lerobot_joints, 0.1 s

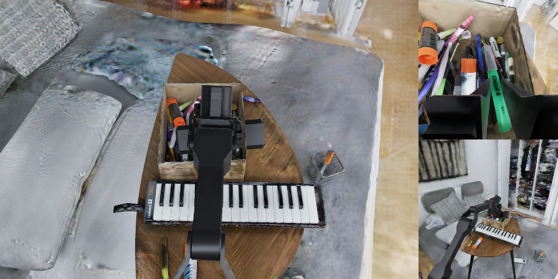R joints 4 144 132 -39 5 -8, 635 30 97, 63 -5 -77, 12 -98 16, 14. Camera 152 -6 802, 55 8 -83, 13 -99 -1
{"j1.pos": 4.2, "j2.pos": 143.8, "j3.pos": 132.0, "j4.pos": -39.0, "j5.pos": 5.4, "j6.pos": -7.8, "grip.pos": 16}

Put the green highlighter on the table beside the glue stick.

{"j1.pos": 4.3, "j2.pos": 138.4, "j3.pos": 129.4, "j4.pos": -37.5, "j5.pos": 5.6, "j6.pos": -7.9, "grip.pos": 12}
